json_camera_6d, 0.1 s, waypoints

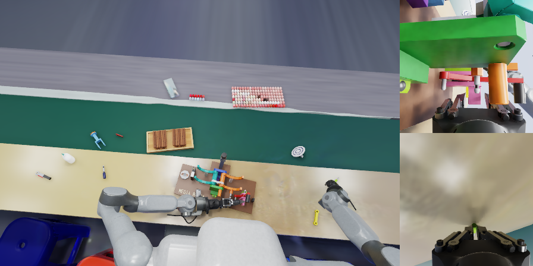R 760 279 1259, 52 -10 85, -66 -68 33, 9. L 213 355 1144, 99 -3 13, 10 -43 -90, 38. Camera 1256, 1 -45 -90
{"right": {"position": [0.760, 0.279, 1.259], "rotation": [-0.540, 0.729, 0.420, -0.658, -0.677, 0.329], "gripper": 0.009}, "left": {"position": [0.213, 0.355, 1.144], "rotation": [-0.077, -0.903, 0.423, 0.102, -0.429, -0.897], "gripper": 0.038}}

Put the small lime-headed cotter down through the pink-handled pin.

{"right": {"position": [0.756, 0.274, 1.254], "rotation": [-0.590, 0.680, 0.436, -0.611, -0.729, 0.310], "gripper": 0.000}, "left": {"position": [0.213, 0.355, 1.144], "rotation": [-0.074, -0.900, 0.430, 0.107, -0.436, -0.894], "gripper": 0.039}}
